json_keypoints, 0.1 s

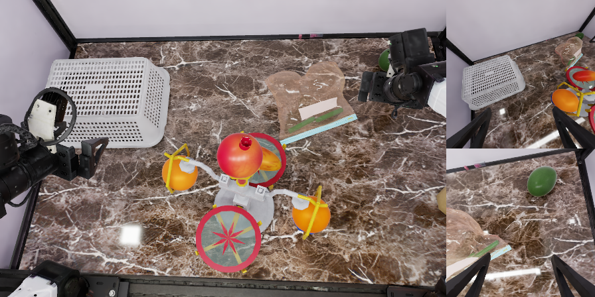R 476 -322 113, 47 -5 -88, -16 -99 -3, 95. L 269 313 291, 75 -28 -59, -35 -94 0, 93. Camera -6 -5 850, 41 8 -91, 4 -100 -7
{"right": {"points": [419.4, -315.9, 218.7, 485.0, -265.5, 114.6, 466.7, -378.5, 111.3]}, "left": {"points": [178.4, 346.6, 362.0, 249.5, 260.0, 290.9, 288.6, 366.1, 290.7]}}

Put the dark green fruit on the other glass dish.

{"right": {"points": [482.1, -311.5, 195.5, 576.8, -305.4, 102.2, 518.3, -404.5, 107.4]}, "left": {"points": [178.3, 346.6, 362.0, 249.3, 259.7, 291.0, 288.7, 366.2, 290.9]}}
